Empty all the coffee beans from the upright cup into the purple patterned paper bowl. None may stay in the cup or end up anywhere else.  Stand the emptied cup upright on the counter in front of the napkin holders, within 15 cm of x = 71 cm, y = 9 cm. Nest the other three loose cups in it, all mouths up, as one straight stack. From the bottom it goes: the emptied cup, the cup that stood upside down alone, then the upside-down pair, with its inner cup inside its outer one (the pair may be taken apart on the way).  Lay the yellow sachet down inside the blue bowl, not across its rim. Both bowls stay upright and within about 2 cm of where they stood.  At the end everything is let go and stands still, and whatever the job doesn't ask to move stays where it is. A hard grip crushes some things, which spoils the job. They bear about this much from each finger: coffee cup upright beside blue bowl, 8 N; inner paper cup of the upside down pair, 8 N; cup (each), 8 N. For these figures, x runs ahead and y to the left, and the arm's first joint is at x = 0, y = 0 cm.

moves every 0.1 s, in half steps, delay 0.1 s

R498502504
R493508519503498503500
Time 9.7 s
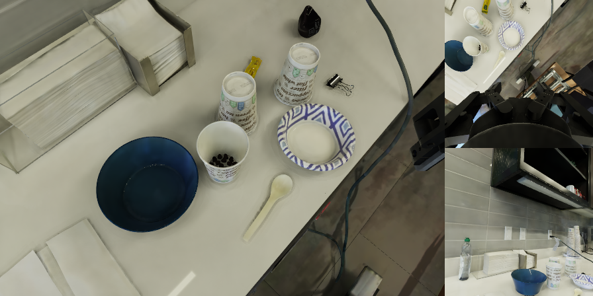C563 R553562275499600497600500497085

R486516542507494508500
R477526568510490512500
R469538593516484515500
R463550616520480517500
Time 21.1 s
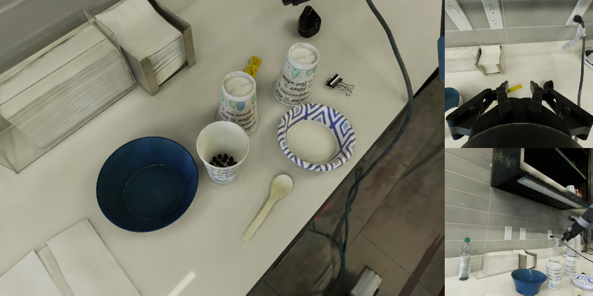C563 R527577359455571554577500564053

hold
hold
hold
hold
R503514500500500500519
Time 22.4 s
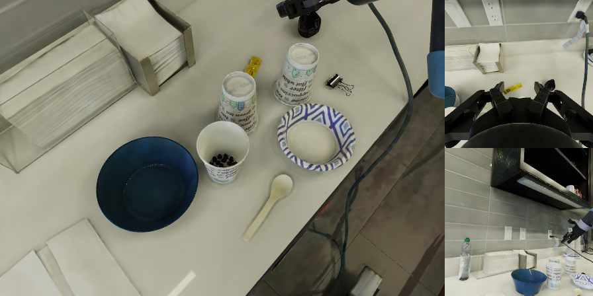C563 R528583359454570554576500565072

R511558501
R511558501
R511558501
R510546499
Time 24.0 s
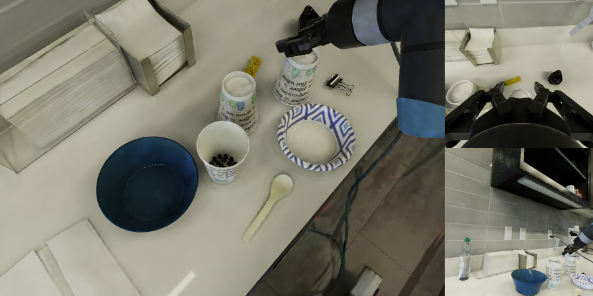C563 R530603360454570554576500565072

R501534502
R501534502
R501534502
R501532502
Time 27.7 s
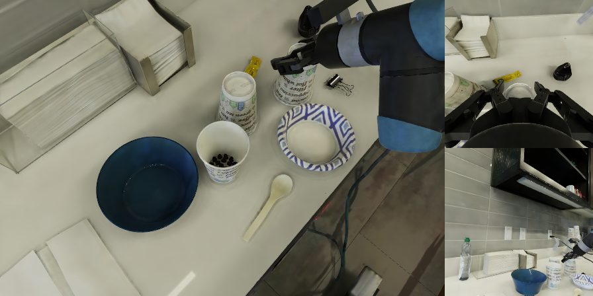C563 R530615361454571554576501565064

R500498500500500500488
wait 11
R500476500
R500454500
R500418500
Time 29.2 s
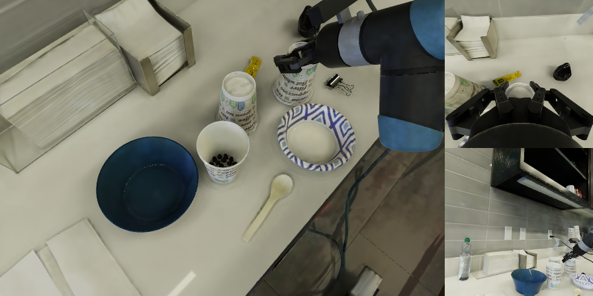C563 R530613361454571554576501565053

R500388500
R500364500
R500350500
R493348495
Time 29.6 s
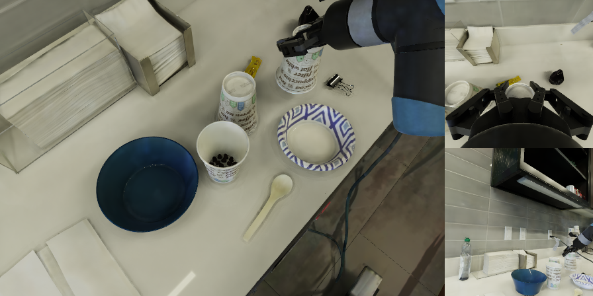C563 R530600361454571554576501565053

R489352491
R483374486
R478394484
R484428488
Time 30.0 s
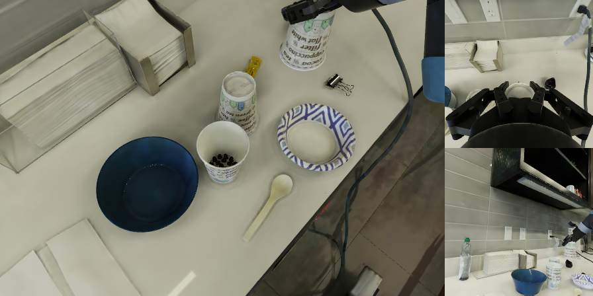C563 R529583360454571554576501565053

R488456492
R493476495
R496488498
R499496498
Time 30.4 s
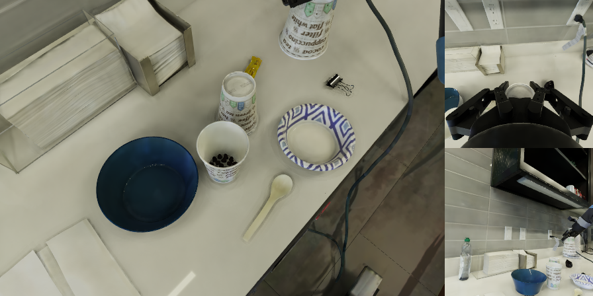C563 R527577359454571554576501565053

hold
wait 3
R489500494
R478500487
R470500481
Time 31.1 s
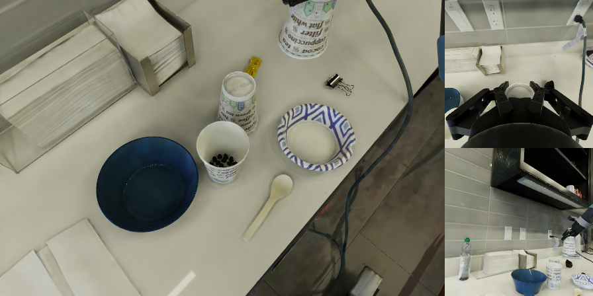C563 R526577359454571554576501565053

R463500476
R461500473
R469502479
R469502479
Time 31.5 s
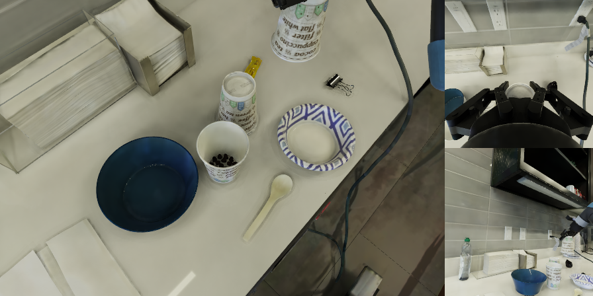C563 R522577356454571554576501565053

R468504478
R466504476
R462504475
R461504473
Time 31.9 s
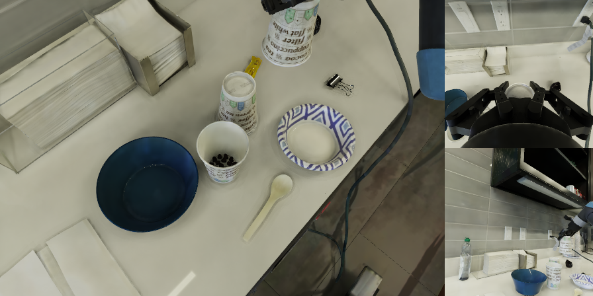C563 R518577354454571554576501565053

R460502472
R460502472
R460502472
R468504478
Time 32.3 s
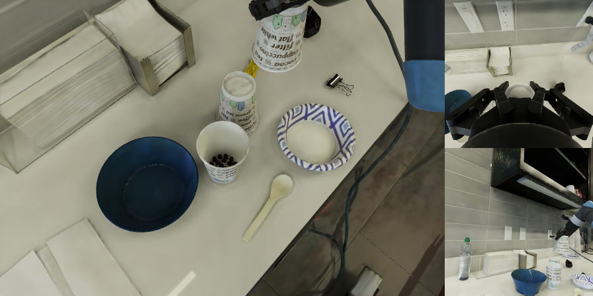C563 R513576350454571554576501565053

R468504478
R468504478
R463504476
R462504475
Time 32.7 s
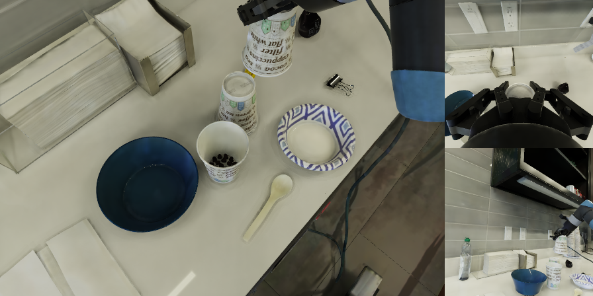C563 R509576348454571554576500565053

R459506474
R459506474
R459506474
R467504481
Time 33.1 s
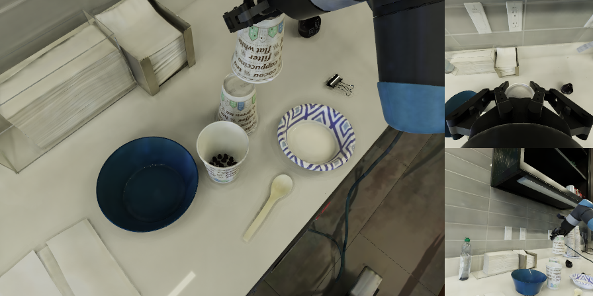C563 R504576344454571554576501565053

R469510482
R470518484
R469524482
R470526484
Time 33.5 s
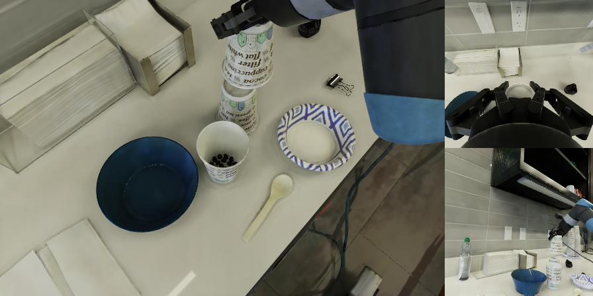C563 R501577342454571554576500565053

R478534487
R485542492
R492550494
R495554497
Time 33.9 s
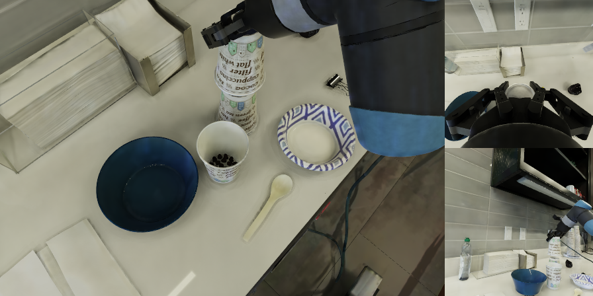C563 R498580341454570554576500565053

R497552497
R499552498
R500554500
R500556500
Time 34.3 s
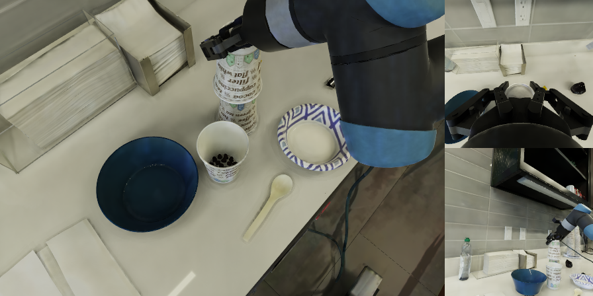C563 R498585340454570554576500565053

R500556500
R502558499
R502558499
R502556499
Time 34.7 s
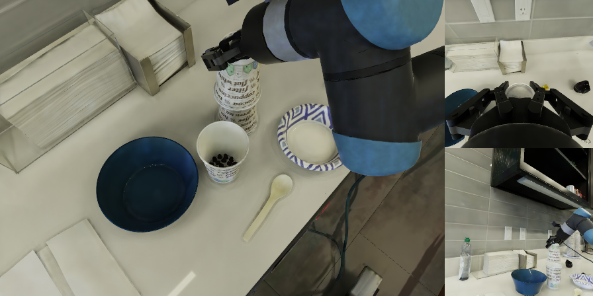C563 R497591340454570554576500565053

R502554499
R502542499
R502540499
R502538499
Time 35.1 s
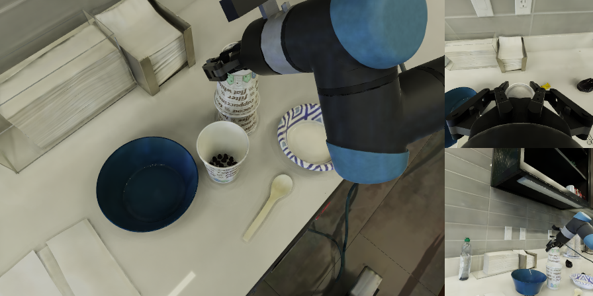C563 R498596340454570554576500565053

R502538499
R502536499
R502536499
R500534500
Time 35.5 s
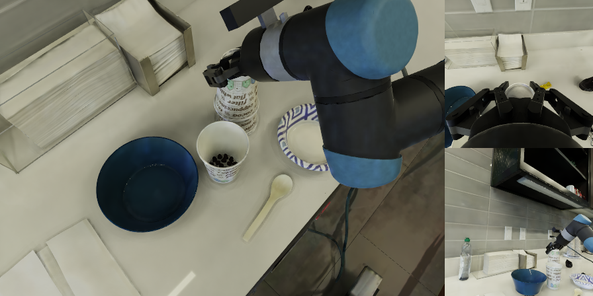C563 R498599340454570554576500565053

R500532500
R502526499
R502524499
R502524499
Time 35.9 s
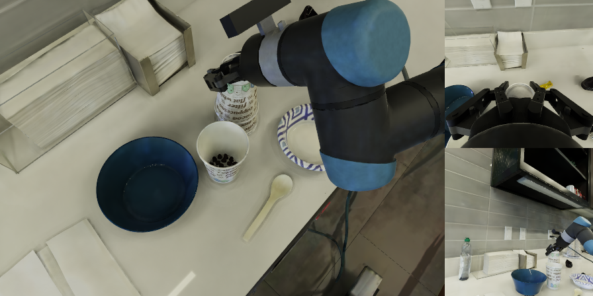C563 R497602340454570554576500565053

R502522499
R502522499
R502522499
R502520499
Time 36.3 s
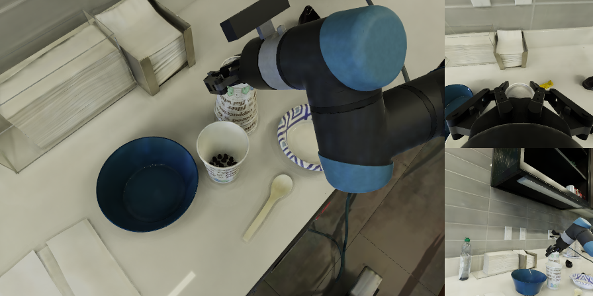C563 R497603340454570554576500565053

R502520499
R502520499
R502518499
R502518499
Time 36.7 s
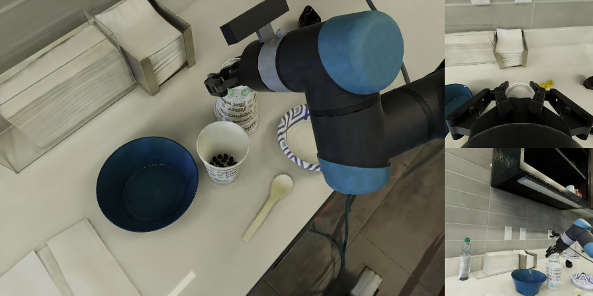C563 R497604340454570554576500565053

R502518499
R502518499
R502518499
R502518499
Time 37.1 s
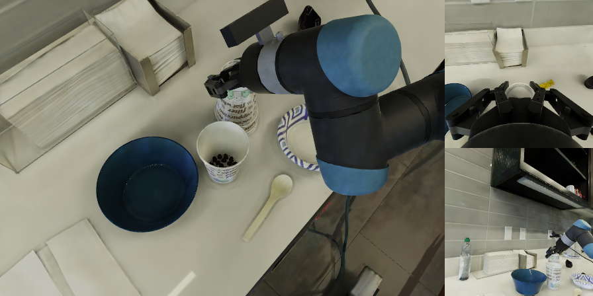C563 R497605340454570554576500565053

R502518499
R502518499
R502516499
R502514499
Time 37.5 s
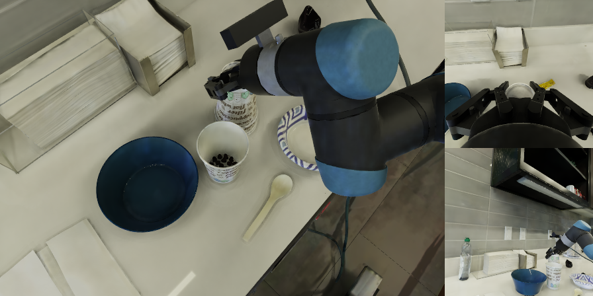C563 R497606340454570554576500565053

R502512499
R502510499
R502510499
R502506499
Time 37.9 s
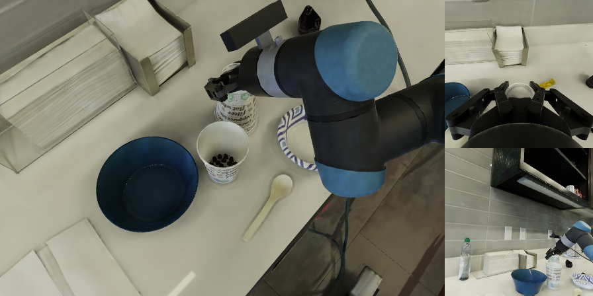C563 R497607340454571554576500565053

R502504499
hold
hold
hold
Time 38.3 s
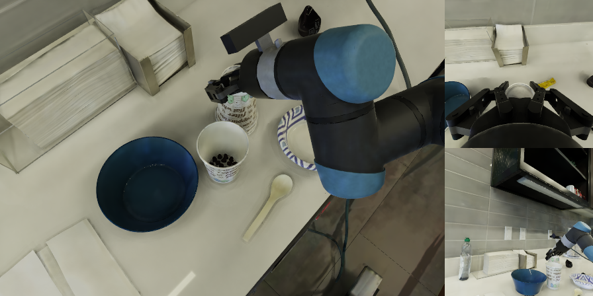C563 R498608340454571554576501565053

hold
R500498500500500500520
R500498500500500500520
R500498500500500500520
R500498500500500500520
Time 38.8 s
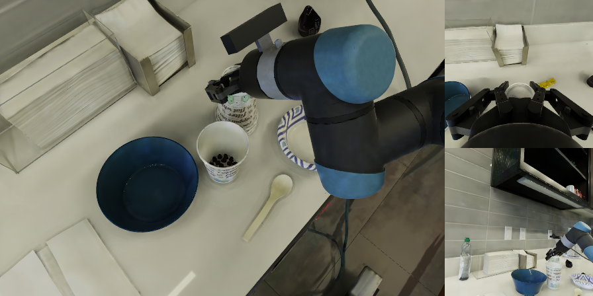C563 R498608340454571554576501565060

R500498500500500500513
hold
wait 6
R511478488
R523456475
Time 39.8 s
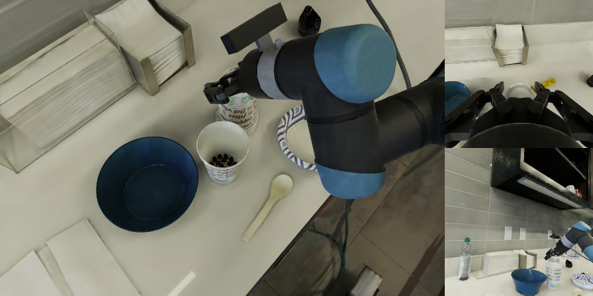C563 R498608340454571554576501565073

R537436454503500500500
R546422437
R540438433504500502500
R532456436505500503500
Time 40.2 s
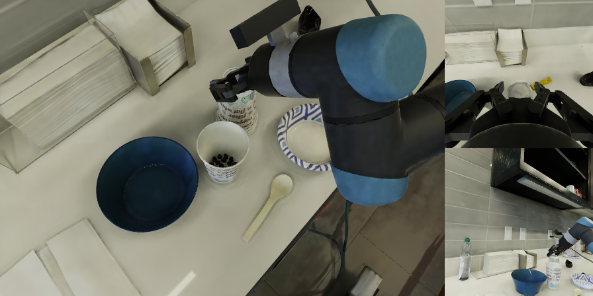C563 R502600335454570555576500564073

R523476441505500506500
R517488446507500508500
R514494449507500508500
R510498460505500506500
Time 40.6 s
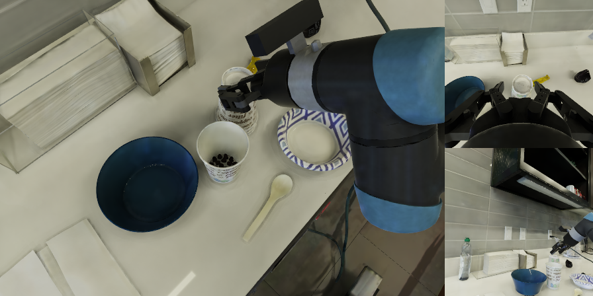C563 R505596328452567556576500565073

R509500458507500505500
R506504458508500506500
R505506454508500506500
R505506451509500508500
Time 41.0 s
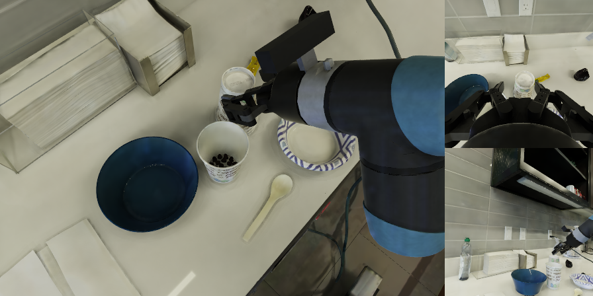C563 R506596323451564559576500564073

R504508449509500508500
R505508448509500508500
R504508446509500508500
R503508452507500508500
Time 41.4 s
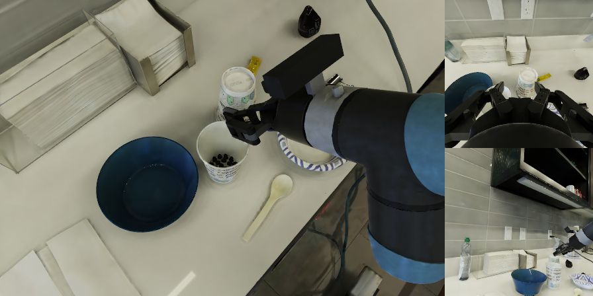C563 R506596318449560561576500564073

R503506452507500508500
R503506452507500508500
R503506452508500506500
R504508449509500508500
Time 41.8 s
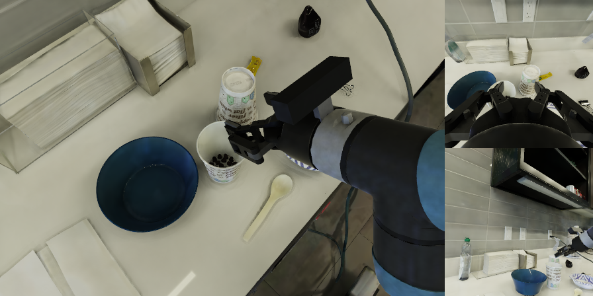C563 R507597312447557563577500564073

R504508449509500508500
R505508448509500508500
R505508448509500508500
R503508452508500506500
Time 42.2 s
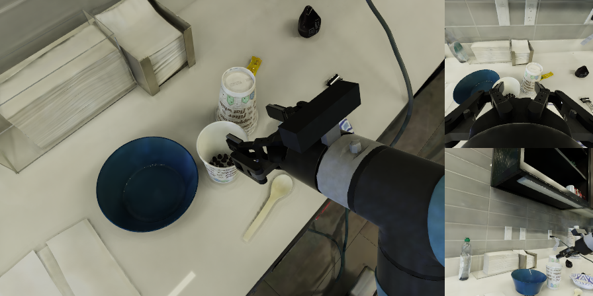C563 R507597307445552565577500564073

R503510452509500508500
R503512452509500508500
R503516452509500508500
R502518451509500508500
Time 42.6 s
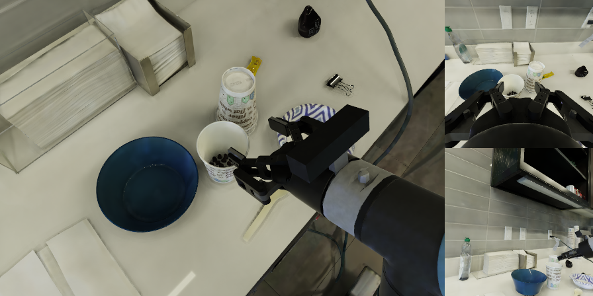C563 R508598301444548567577499564073

R502520451508500509500
R503520452508500509500
R502528459508500509500
R501534465509500508500
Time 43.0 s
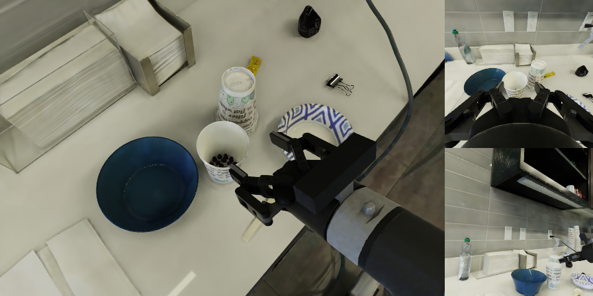C563 R508599296442543569577500564073

R498542470509500508500
R498546473509500508500
R496546477509500508500
R496546483507500508500
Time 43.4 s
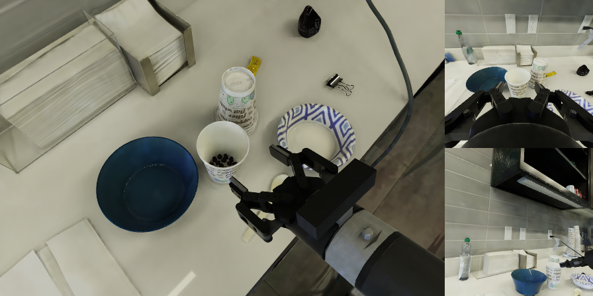C563 R508604293441538571577500564073

R495548491505500506500
R496548495505500506500
R494546500504500505500
R494544500
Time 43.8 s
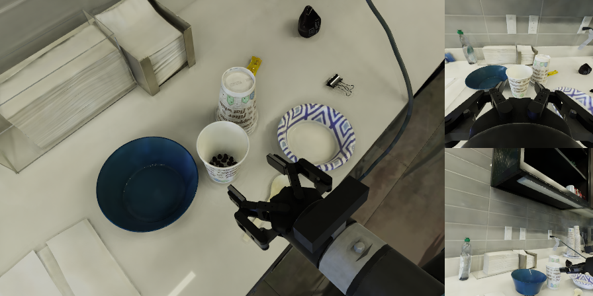C563 R507609292440534572577500564073

R494540500503500503500
R496536501503500503500
R496532501
R496530501503500503500
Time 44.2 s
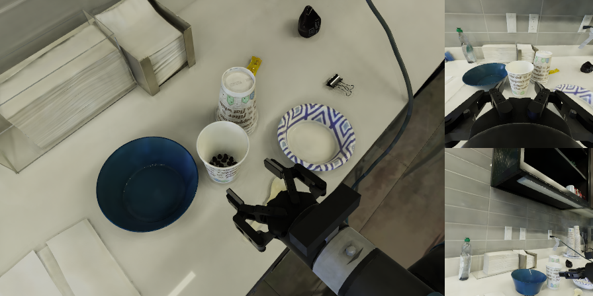C563 R507613293439532573577500564073

R496526501
R496520501
R496518501503500503500
R496518501
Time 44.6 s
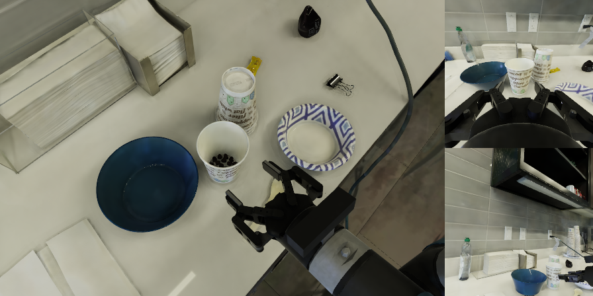C563 R506616293439531573577500564073

R497518500
R497518500
R497516500
R497516500
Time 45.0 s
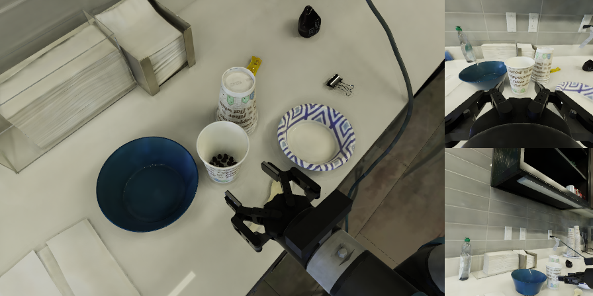C563 R506618293439530573577500564073

R497514500501500502500
R497514500
R497512500
R497512500
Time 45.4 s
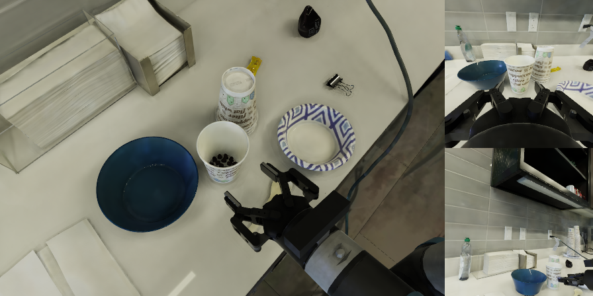C563 R506619293439529573577500564073

R497512500
R497512500
R499512498
R499512498501500502500
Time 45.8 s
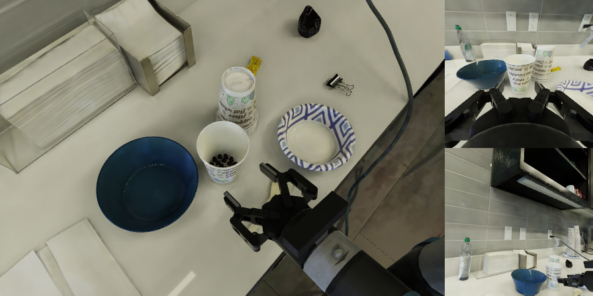C563 R506620294439529574577500564073

R499510498
R499510498
R497510500
R497510500
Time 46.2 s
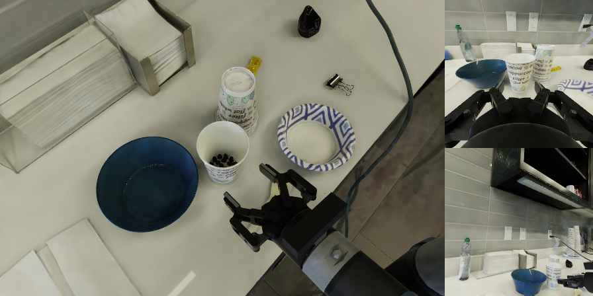C563 R506621294438528574577500564073

R499508498
R499506498
R499506498
R499504498
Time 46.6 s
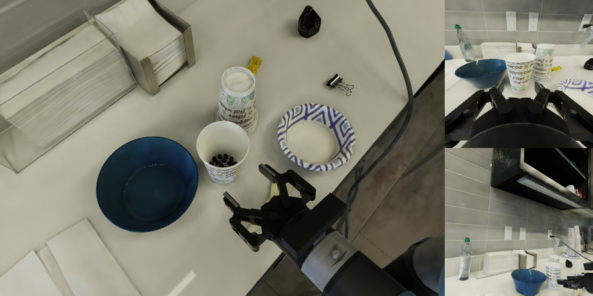C563 R506621294438528574577500564073

R499504498
hold
hold
hold
